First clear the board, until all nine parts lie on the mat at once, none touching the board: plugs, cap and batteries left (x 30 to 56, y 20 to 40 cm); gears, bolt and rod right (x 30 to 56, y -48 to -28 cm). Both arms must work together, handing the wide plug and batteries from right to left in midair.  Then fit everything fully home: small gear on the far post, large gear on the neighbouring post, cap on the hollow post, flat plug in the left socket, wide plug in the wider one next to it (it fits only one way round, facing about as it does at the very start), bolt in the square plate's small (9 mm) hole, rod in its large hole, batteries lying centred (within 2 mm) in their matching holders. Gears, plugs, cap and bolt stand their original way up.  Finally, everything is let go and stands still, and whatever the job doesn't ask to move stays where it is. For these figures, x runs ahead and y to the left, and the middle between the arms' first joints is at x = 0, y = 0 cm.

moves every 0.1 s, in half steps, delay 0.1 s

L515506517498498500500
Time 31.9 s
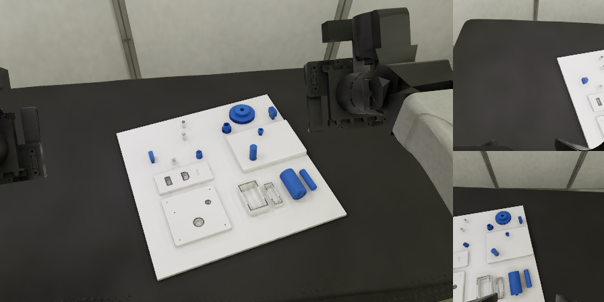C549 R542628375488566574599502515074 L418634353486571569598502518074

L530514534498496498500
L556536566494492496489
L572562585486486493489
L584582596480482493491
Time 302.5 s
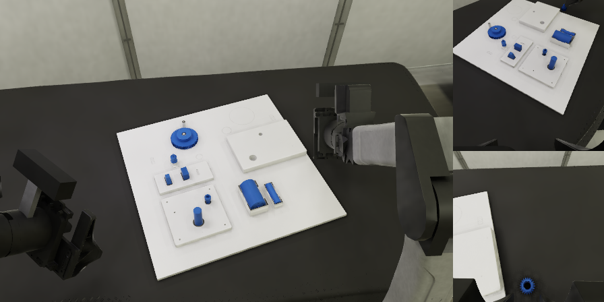C549 R551675401497564576600501504033 L443654335548565559578499438073

R496512526
R498512528
R498516530
R496516528
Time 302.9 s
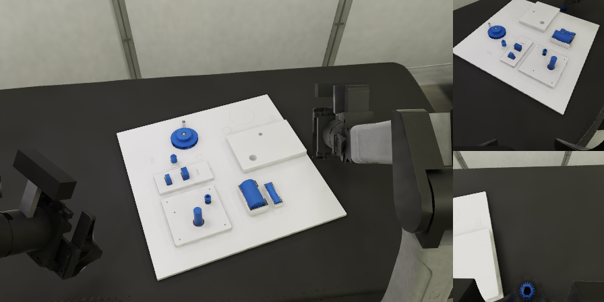C549 R551677403497564577600501504033 L443654335548565559578499438073

R497512522
R497506520
R497504518
R497504518
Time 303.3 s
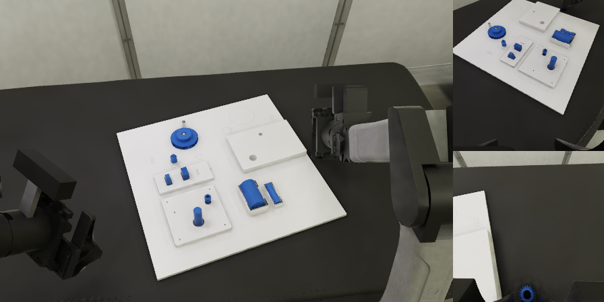C549 R551678404497564576600501504033 L443654335548565559578499438073

R497504518
R497506518
R497504512
R498504506
R498502504
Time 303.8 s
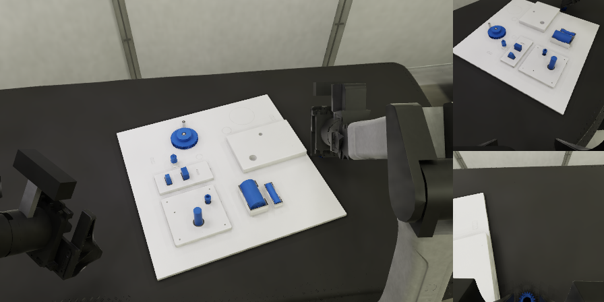C549 R551678406497564577600501504033 L443654335548565559578499438073

hold
hold
hold
hold
R498500500500500500468
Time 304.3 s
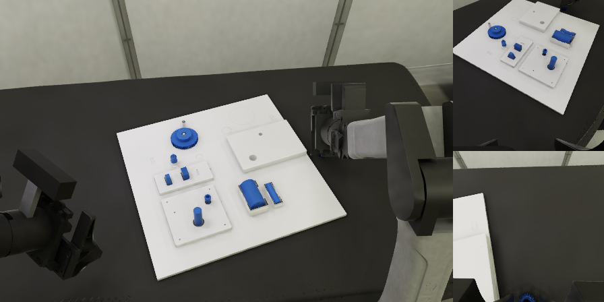C549 R551678406497564577600501504033 L443654335548565559578499438073

R500500500500500500468
R500500500500500500483
R500500500500500500489
R500500500500500500489
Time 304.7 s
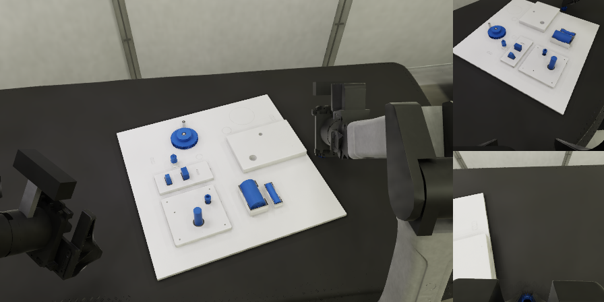C549 R551678406496564577600501504013 L443654335548565559578499438073

R500500500500500500489
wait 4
R500458506508500501490
R499416512518500501490
R488380523522498501490
R476352532524496502490
R425376541516486501490
R373418535504478500490
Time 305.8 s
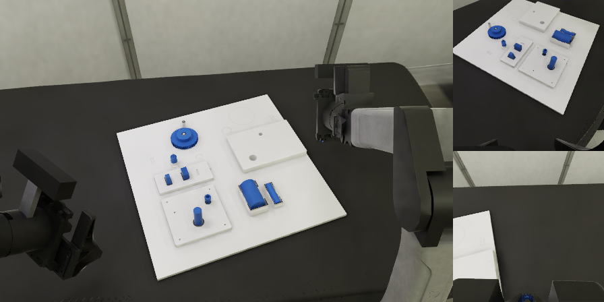C549 R549666410495560580600501505013 L443654335548565559578499438073

R342462527496472500490
R340496525492472499490
R348512526494476498490
R351508532498476498490
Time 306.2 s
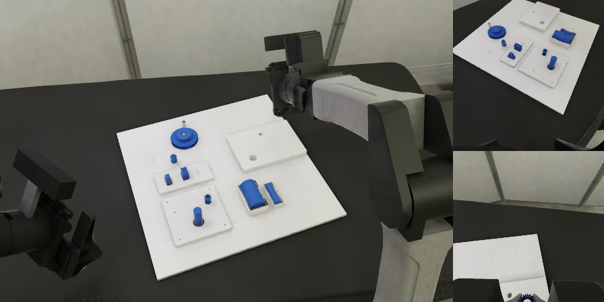C549 R522657416481560578597501524013 L443654335548565559578499438073

R347494538502476500490
R345486540504476500490
R354510526498476498490
R361540515492476495490
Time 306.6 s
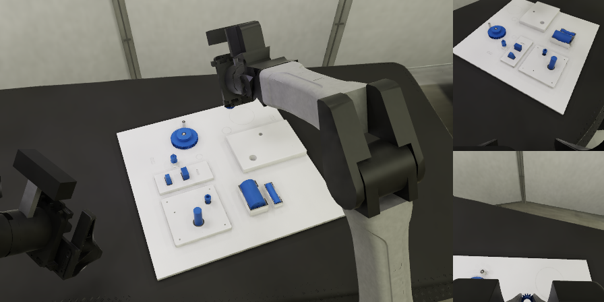C549 R495657423468559574592501539013 L443654335548565559578499438073

R385568504488478493490
R406582502488480493490
R436568500492486493490
R454548503496488496490
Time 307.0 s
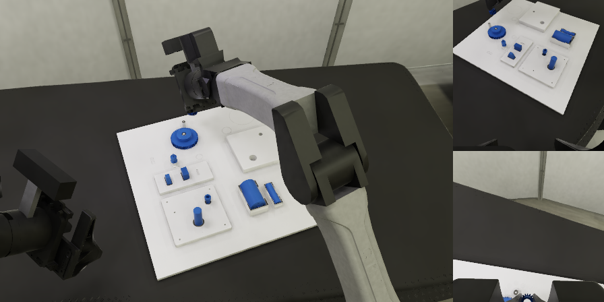C549 R476666425462563568587501549012 L443654335548565559578499438073

R474522500498492498490
R486506497500494498490
R492502493
R494504494
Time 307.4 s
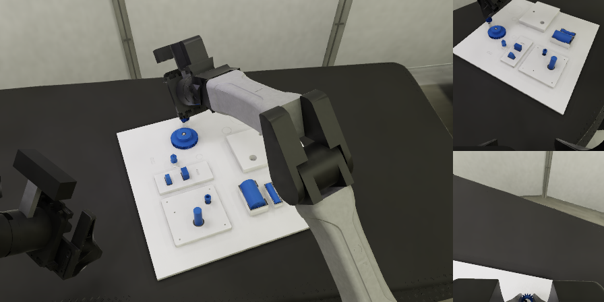C549 R472670426461564566586501550012 L443654335548565559578499438073

R494504494
R494504494
R494504494
R494504494
R496504496
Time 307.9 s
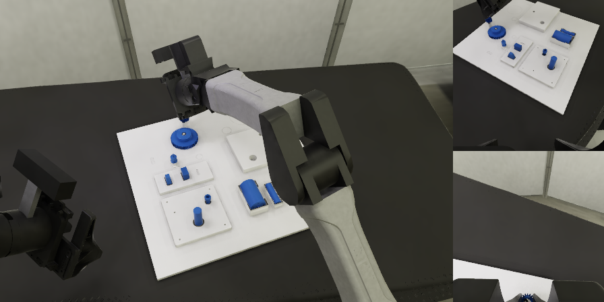C549 R472670426460564566586500552012 L443654335548565559578499438073

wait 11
R504504502
R504506502
R506508502
R506510504
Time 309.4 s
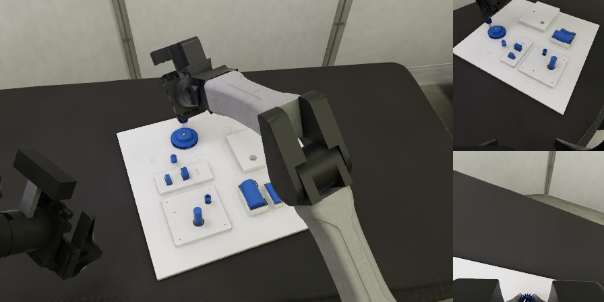C549 R471671425460564565585500552012 L443654335548565559578499438073

R506512502
R504514502498500500490
R504516502
R504518500
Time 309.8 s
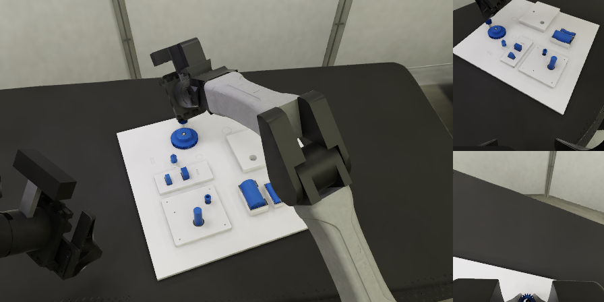C549 R471672425460564565585500553012 L443654335548565559578499438073

R504512502
R504510500
R504510500
R504508500
R504510500
R504510500
R504508500
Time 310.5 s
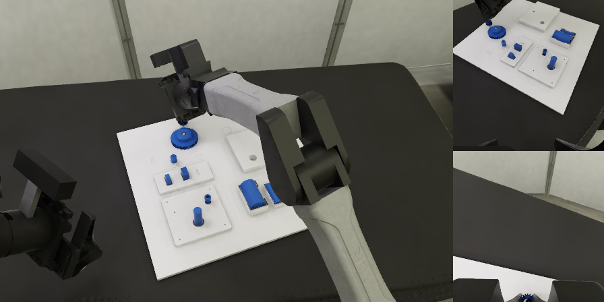C549 R471673426460564565585500553012 L443654335548565559578499438073

R506510498
R504510498
R504510498
R504508498
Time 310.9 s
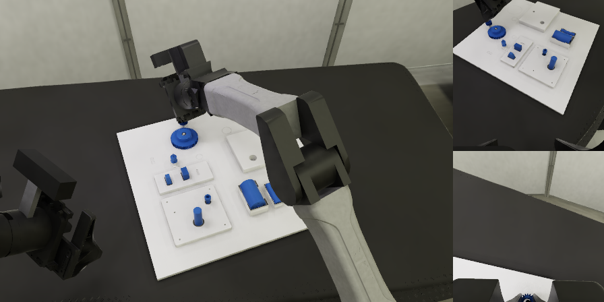C549 R471673426460564565585500553012 L443654335548565559578499438073

R504506498
R502504498
hold
hold
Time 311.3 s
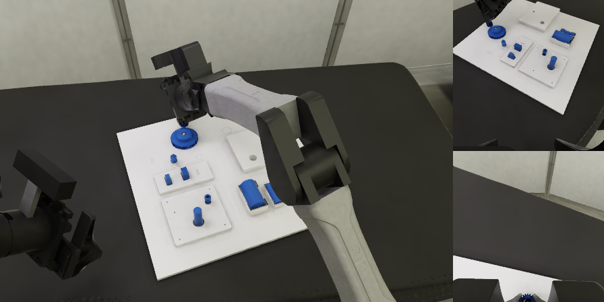C549 R472674426460565565585500553012 L443654335548565559578499438073

hold
R500502500
R500508500
R500510500
R500514502
R500516502
R500516502502502500490
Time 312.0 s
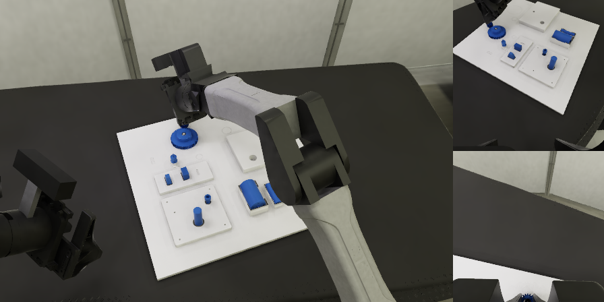C549 R472675426460565565585500553012 L443654335548565559578499438073

R500510502
hold
hold
hold
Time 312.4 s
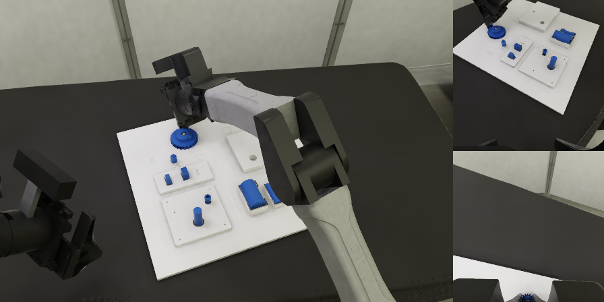C549 R471677426459564565585500553012 L443654335548565559578499438073

R502500500500502500514
R500498498500500500514
R500498498500500500513
R498492502
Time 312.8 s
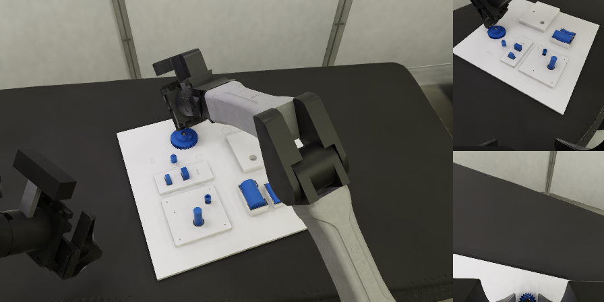C549 R472678425460565565585500553027 L443654335548565559578499438073

R498486504
R498486504
R498468504504500502500
R498448504506500504500
R498428504508500505500
R498406502510500507500
R508358497515500509500
R514312495523498514500
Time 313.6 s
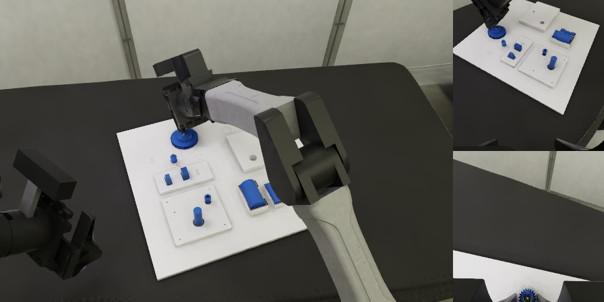C549 R472677424460566563585500553025 L443654335548565559578499438073

R560324470521496511500
R606358447516494507500
R641410431508490501500
R651448426504488498500
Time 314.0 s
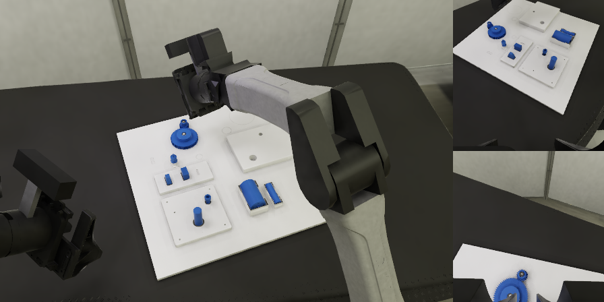C549 R483660417458563566585501553025 L443654335548565559578499438073

R644462422504484496500
R634456419506480498500
R629442425512478499500
R629438427514478499500
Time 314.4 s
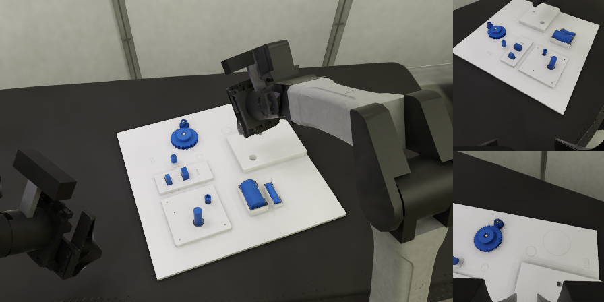C549 R510661403459568561584502555025 L443654335548565559578499438073

R631444427514478497500
R631454427512476497500
R631460429512476495500
R633460431512474495500
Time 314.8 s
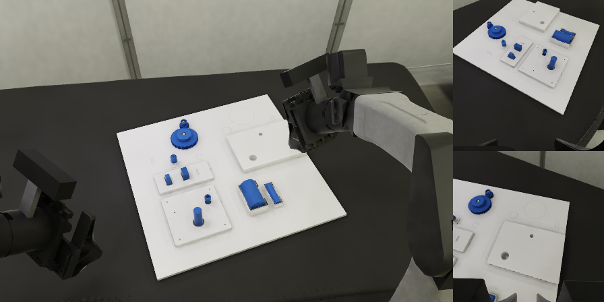C549 R535658389457569558581502558025 L443654335548565559578499438073

R629460427512472495500
R629462425512472495500
R607464429514472495500
R590460442516472495500
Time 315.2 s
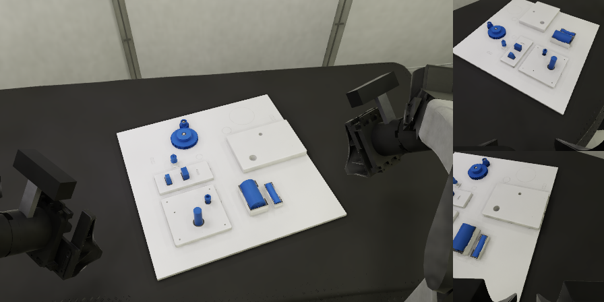C549 R559659373454574549579509561025 L443654335548565559578499438073

R568452471524474494500
R562446496529476490500
R539454513527482490500
R523464520523486490500
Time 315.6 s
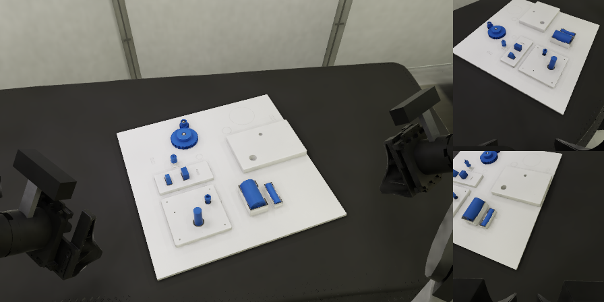C549 R569657363449573545575511565025 L443654335548565559578499438073

R511472519517490493500
R509474517514494495500
R509474515512496495500
R509474515510498495500
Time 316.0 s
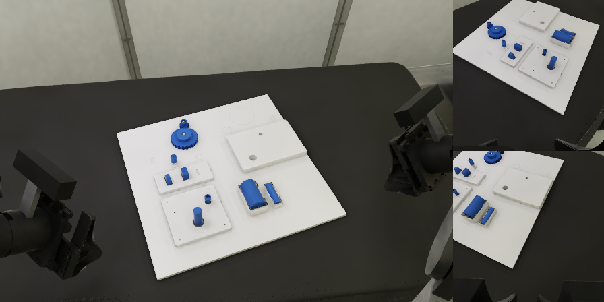C549 R571656364449572547572506570025 L443654335548565559578499438073

R507476513508498497500
R505484508506498498500
R502490502
hold
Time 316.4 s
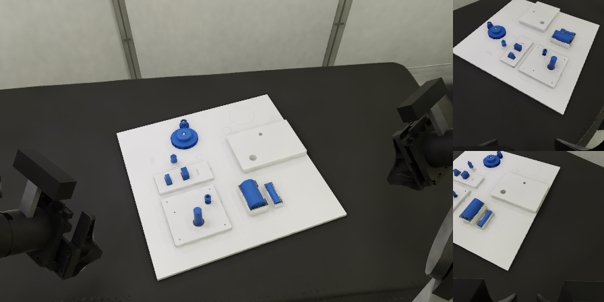C549 R572654366449571549571502571025 L443654335548565559578499438073

hold
hold
hold
hold
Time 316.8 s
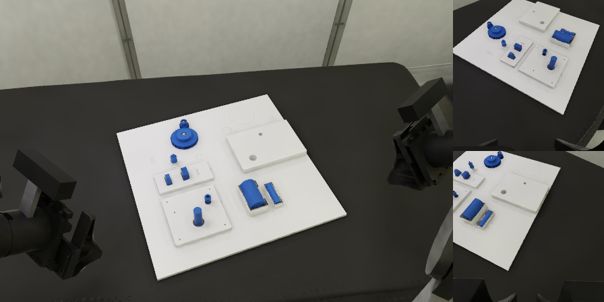C549 R572653366449571549571502571025 L443654335548565559578499438073

hold
hold
hold
hold
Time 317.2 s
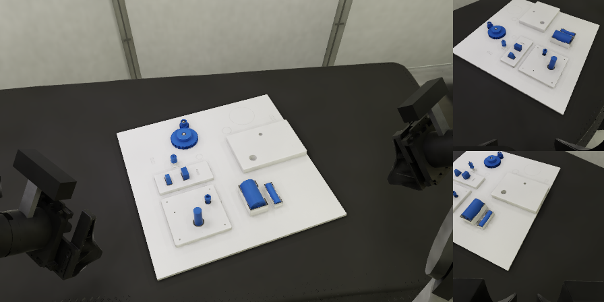C549 R572653366449571549571502571025 L443654335548565559578499438073

hold
hold
hold
hold
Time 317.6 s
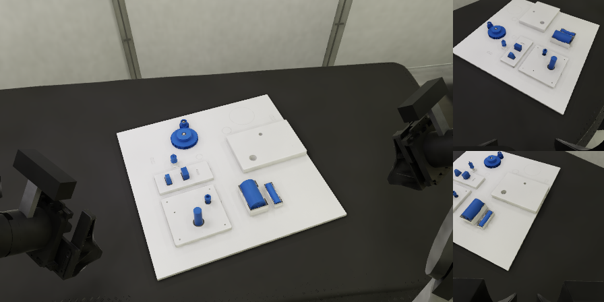C549 R572653366449571549571502571025 L443654335548565559578499438073

done
